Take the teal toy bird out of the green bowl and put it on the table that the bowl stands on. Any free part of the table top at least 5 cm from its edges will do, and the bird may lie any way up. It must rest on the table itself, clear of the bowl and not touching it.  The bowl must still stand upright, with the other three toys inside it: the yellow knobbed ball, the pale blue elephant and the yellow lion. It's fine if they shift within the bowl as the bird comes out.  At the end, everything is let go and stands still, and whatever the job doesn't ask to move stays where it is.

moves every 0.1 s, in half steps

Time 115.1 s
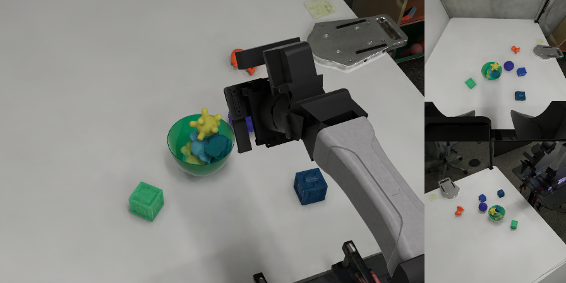C550 R518690405471566569593504536073

R489522517498496498500
R478546531495492495500
R476550533494492493500
R472572543490486490500
R468582543487482486500
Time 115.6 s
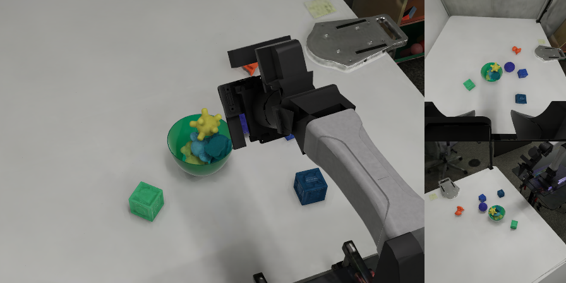C550 R515695411471567568593502537073

R461590549485476487500
R468572533488480490500
R466562534490476490500
R463556540492474489500
R456570552487470488500
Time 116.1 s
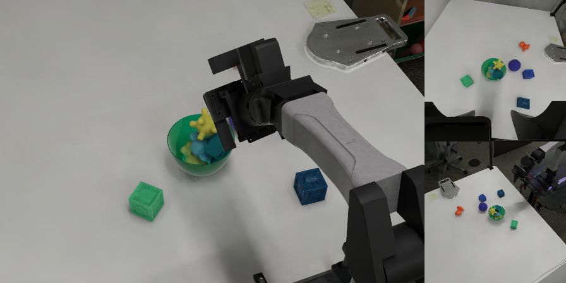C550 R512706418470573561589499545073

R465566536488476490500
R469572529485474489500
R470572531485472487500
R464580544485468485500
R473572526483474487500
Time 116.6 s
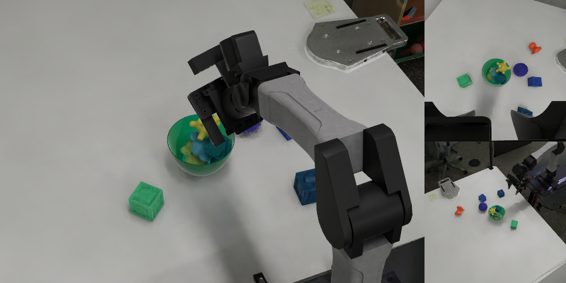C550 R506717430467579552582496557073

R477580519481472486500
R478580521480472484500
R476592533478468482500
R486586511476476484500
R493592504474476485500
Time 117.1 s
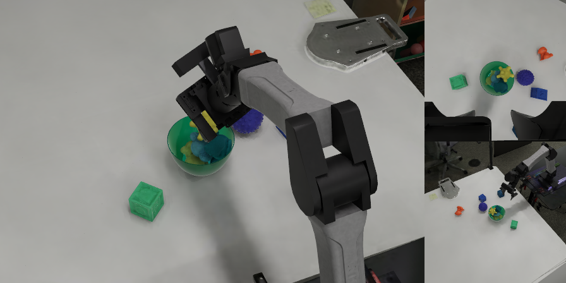C550 R502726440467583545573493568073

R497588505474478485500
R495586517477478486500
R500586512477480486500
R508582498475482487500
R511574494475486489500
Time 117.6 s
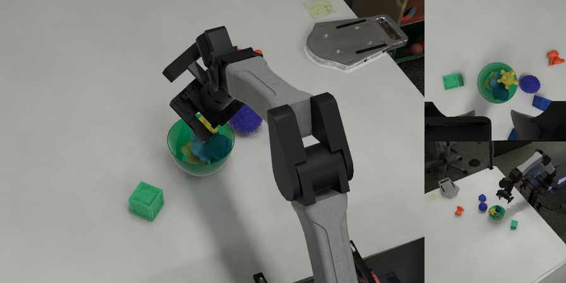C550 R499735448467587538566492575073

R514566491478488490500
R518562488480490492500
R520560486480492492500
R520560486480494492500
R516560489480494494500
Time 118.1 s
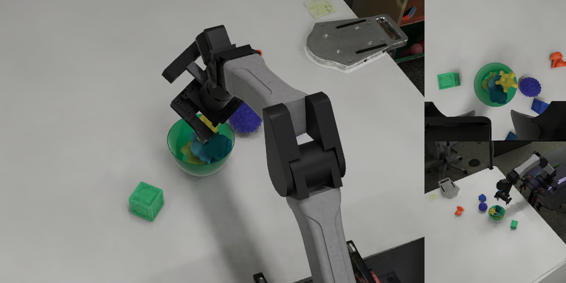C550 R500737451468588535563492577073

R516560487480494494500
R515560483480494494500
R516556478480496494500
R515550474480496494500
R513548475481496496500
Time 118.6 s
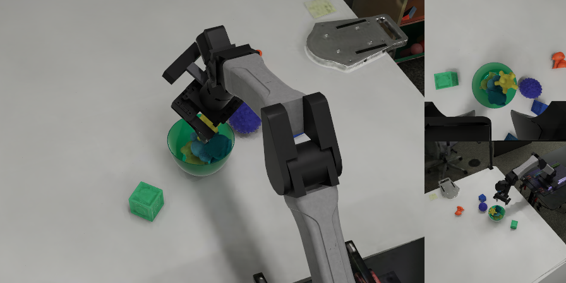C550 R500740452468589534561492579073

R513546475483498495500
R513548475483498495500
R514544477483498495500
R510532481487498497500
R506514489493498497500
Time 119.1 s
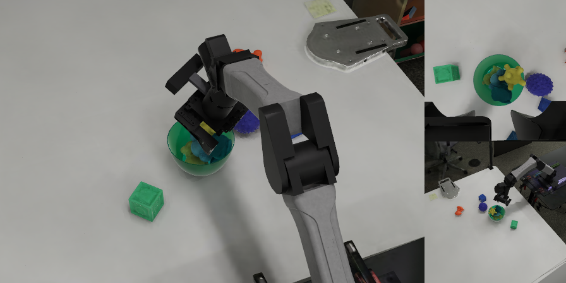C550 R502746449470592526561497580073

hold
R495490505
R495490505
R495490505
R495490505
R495490505
R495490505
R497490505
R497492505
R499492504
R499492504
R497508523502502502500
R494524540
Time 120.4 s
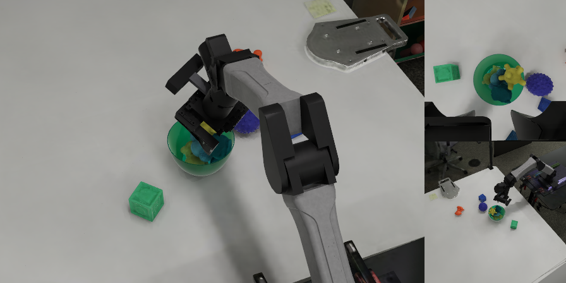C550 R502744451469591528560496580073

R492542553502504502500
R499576543496504499500
R508598521487504497500
R514600509485504495500
R517588494483504495500
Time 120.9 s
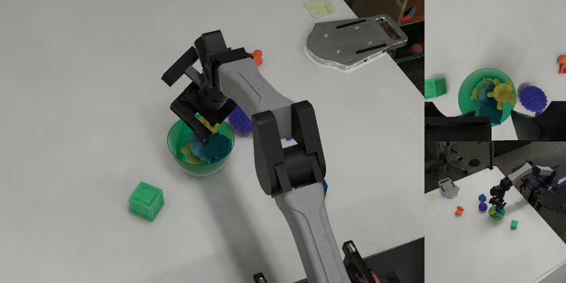C550 R499751461468589532561493579073

R516578487483504495500
R514570481483502495500
R514568479483502495500
R516566476483502495500
R515562474485502495500
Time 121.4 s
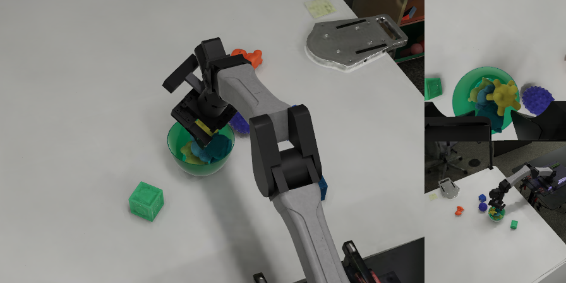C550 R499757461469590530561495579073

R516556476485502495500
R514552477485502495500
R514552477485502495500
R516550478487502495500
R516546478487502497495
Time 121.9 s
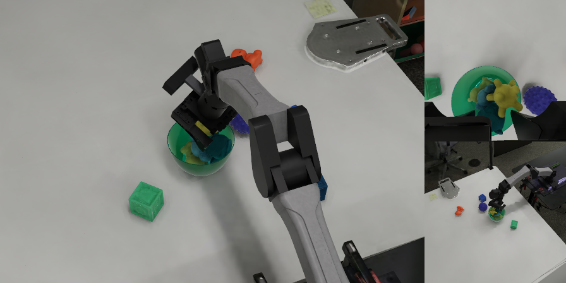C550 R499758461469591529561495579072

R514544479487502497495
R514542479487502497490
R512538479489502496490
R509522484491502498495
R506510491496502499490
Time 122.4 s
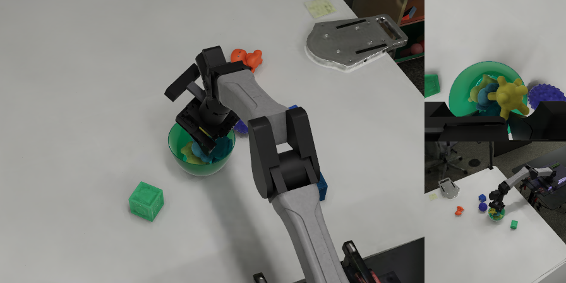C550 R501762459470592526561498579055

R504508491496502499490
R503508493498500498490
R503506495498500498490
R503506495498500498495
R501504496498500500495
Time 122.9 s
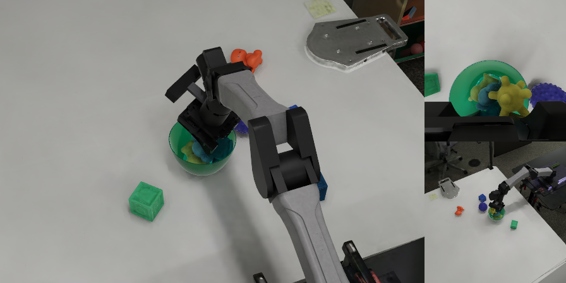C550 R501763459471592525561498579049

R497470505504500501495
R494434511511500504505
R491424508511500504500
R491416506509500504500
R489404508511500504500
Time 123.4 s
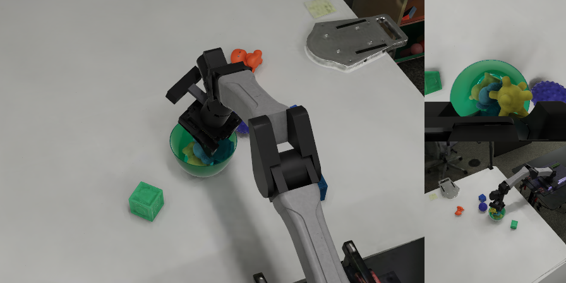C550 R502763457471593523561499579049

R488392509513500505500
R486374513518500507500
R483360518522500508500
R483344518524500507500
R485338517524500509500
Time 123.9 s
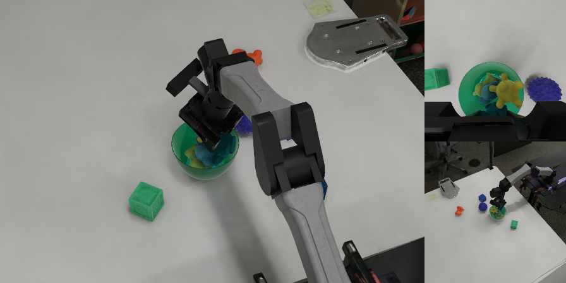C550 R502754455471593523561500579049

R486348513522500508500
R488358511522500508500
R486380513520500506500
R485396517520500506500
R484406520520500506500
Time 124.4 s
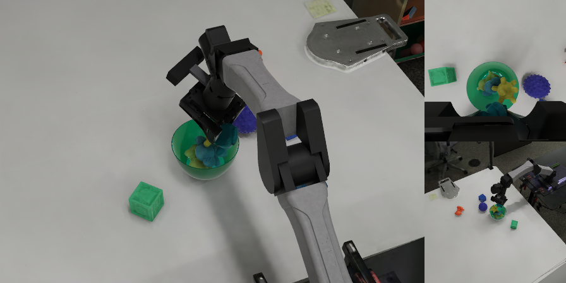C550 R503746453471593523561500579049

R483408524522500508500
R481408528524500507500
R483412528524500507500
R487426525520500506500
R489456517513500503500
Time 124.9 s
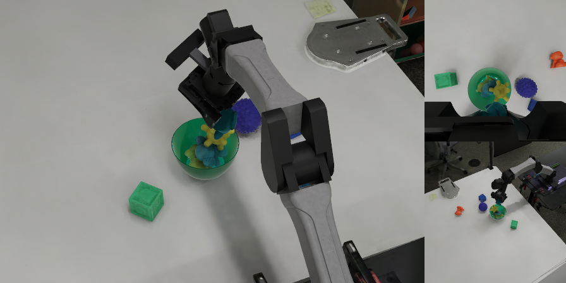C550 R502734457468590531562495578049

R494490509
R498520498
R497526495
R497526495
R497526496
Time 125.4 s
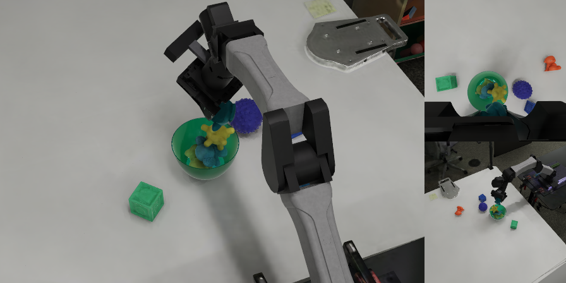C550 R501731458467588533562493578049

R499526496
R502526498
R504526497
R504524497
R504522497
R502518498
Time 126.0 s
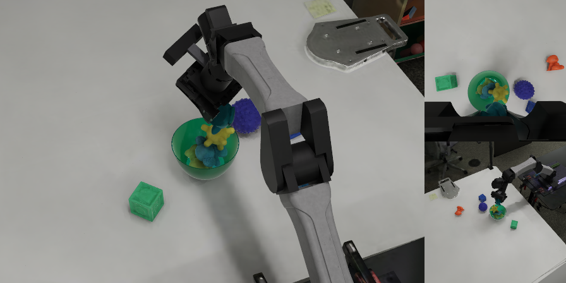C550 R501733457468589532562494579049

R502508500
hold
R500496502
R500496502
R500496502
R500496502
hold
R500496502
hold
R500496502
hold
R514490487
R525484470
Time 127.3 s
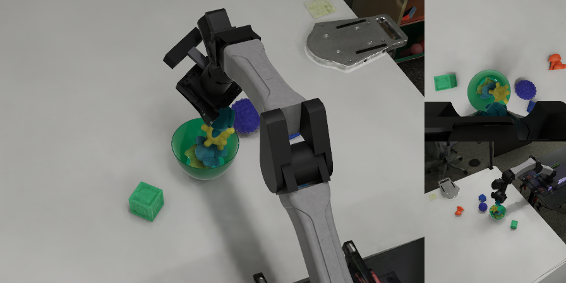C550 R501737456469590530562495579049

R542476448503506504500
R550446445514512509500
R555424458528522517500
R554420477539530521500
R531432504537524519500
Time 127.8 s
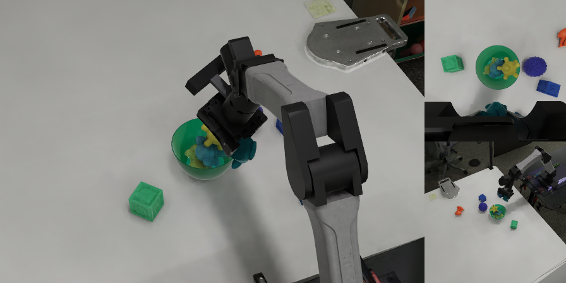C550 R511739439471591528567499574049

R527464503534528517500
R529490494533532520500
R528492486524528516500
R529496494526534517500
R525496511537538521500
